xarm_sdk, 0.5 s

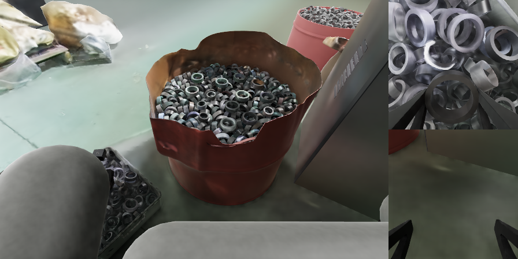R 194 -473 83, 92 -13 -37, -12 -99 5, 89. L 428 402 166, 32 3 -95, 8 -100 -1, 52. Base. Camera 64 59 851, 69 0 -72, 0 -100 0
right.set_servo_cartesian([193.8, -472.8, 83.2, 171.8, -67.8, 0.6])
right.set_gripper_position(843)
left.set_servo_cartesian([428.1, 402.1, 166.0, -179.7, -18.9, 4.6])
left.set_gripper_position(489)
base.move(0.0, 0.0, 0.0)

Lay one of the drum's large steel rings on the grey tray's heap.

right.set_servo_cartesian([193.7, -472.5, 83.1, 171.8, -67.8, 0.5])
left.set_servo_cartesian([432.6, 401.7, 152.0, -179.8, -19.8, 5.7])
left.set_gripper_position(361)
base.move(-0.1, 0.1, 0.0)
